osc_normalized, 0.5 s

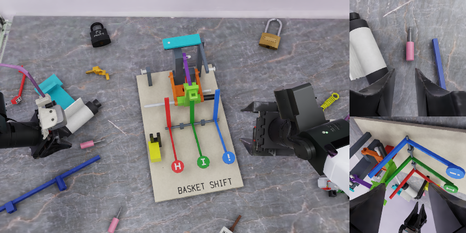R 317 -152 152, 48 18 -86, -88 5 -48, 60. L 316 286 70, 30 -73 -61, -93 -36 -3, 27. Camera 5 6 868, 42 1 -91, 0 -100 -1

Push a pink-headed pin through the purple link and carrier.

[0.000, 0.000, 0.000, 0.000, 0.000, 0.000, -0.35, 0.006, -0.024, -0.027, 0.000, 0.000, 0.000, 0.39]
